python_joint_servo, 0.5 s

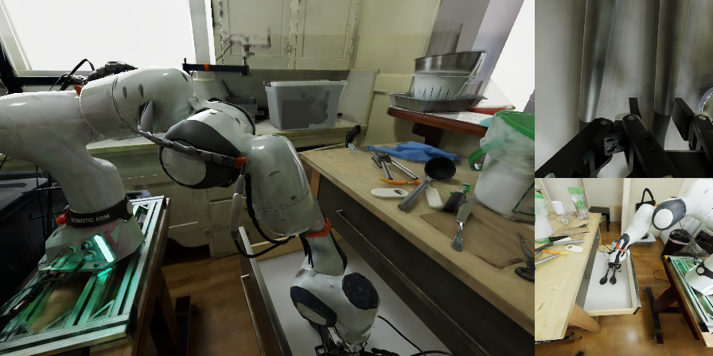R joints -29 78 2 -82 17 161 -135, 559 -288 -396, 9 9 -99, -100 3 -9, 37. Camera 278 -541 317, 24 86 -44, 97 -25 2
arm.servo_j([-0.513, 1.360, 0.034, -1.432, 0.301, 2.815, -2.350])
arm.gripper.move(0.037)

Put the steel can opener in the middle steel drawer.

arm.servo_j([-0.470, 0.872, 0.033, -1.923, 0.315, 2.818, -2.307])
arm.gripper.move(0.036)
